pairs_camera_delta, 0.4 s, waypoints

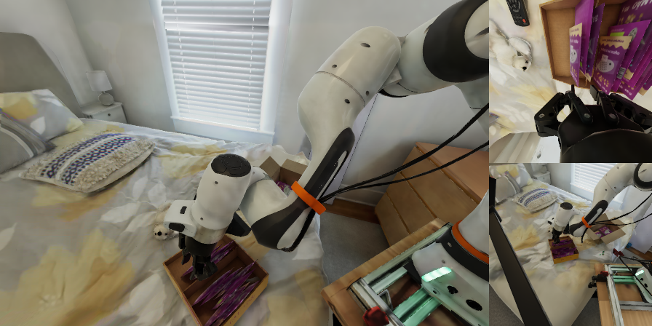R -145 279 477, -36 81 47, 65 58 -49, 43. Camera 624, 4 -83 -56

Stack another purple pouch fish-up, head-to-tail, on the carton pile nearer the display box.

position x=-13 y=+3 z=+1 rotation rx=-0.4 ry=-1.4 rz=+0.2 grip=+1
